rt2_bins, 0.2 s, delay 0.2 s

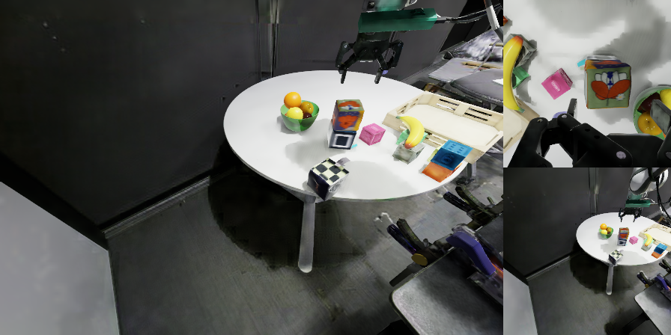R 611 -3 230, 0 0 -100, 61 79 0, 88. Camera 223 511 487, 65 -25 -71, -43 -90 -8

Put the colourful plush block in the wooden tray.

0 131 128 113 128 128 128 0
